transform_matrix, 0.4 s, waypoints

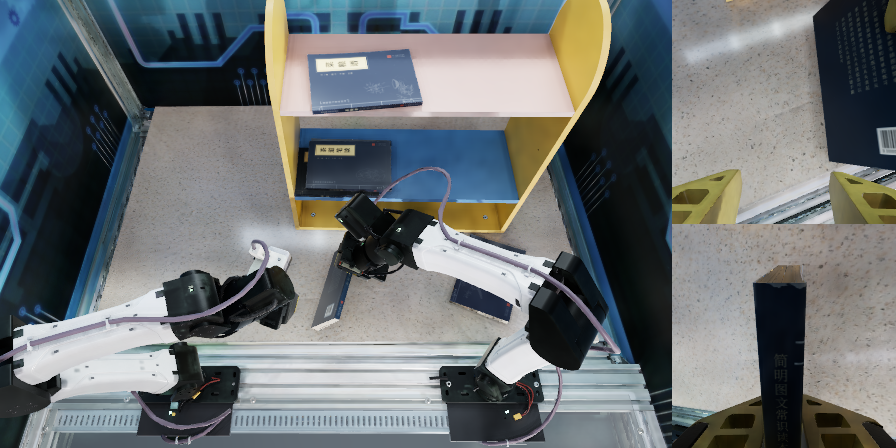R 209 -16 122, 18 39 -90, -23 -88 -42, 9. L 133 119 162, 48 -26 -84, -37 -93 8, 45. Camera -167 -3 945, 50 1 -86, 0 -100 -1
right matrix: 0.956 -0.234 0.176 0.209 -0.287 -0.875 0.390 -0.016 0.063 -0.423 -0.904 0.122; gripper: 0.009
left matrix: 0.796 -0.367 0.481 0.133 -0.268 -0.927 -0.263 0.119 0.543 0.081 -0.836 0.162; gripper: 0.045

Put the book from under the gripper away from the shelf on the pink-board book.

right matrix: 0.958 -0.219 0.187 0.210 -0.280 -0.860 0.426 -0.019 0.067 -0.460 -0.885 0.148; gripper: 0.000
left gripper: 0.044
